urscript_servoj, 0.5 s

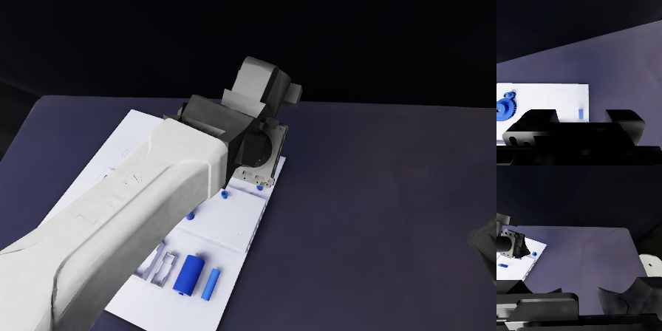R joints 1 72 72 -43 0 0, 332 -245 233, 74 2 -68, 2 -100 0, 73. L joints -26 132 116 -42 -3 -6, 490 22 74, 50 -17 -85, -32 -95 0, 26. Camera 225 9 538, 53 5 -85, 5 -100 -3
servoj([0.0179, 1.2567, 1.2583, -0.7455, -0.0016, -0.0064]) # right
rq_move(2) # right
servoj([-0.4483, 2.3047, 2.0203, -0.7300, -0.0610, -0.1076]) # left
rq_move(166) # left

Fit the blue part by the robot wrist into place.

servoj([-0.4632, 2.3328, 2.0300, -0.7542, -0.0797, -0.1463]) # left
rq_move(165) # left
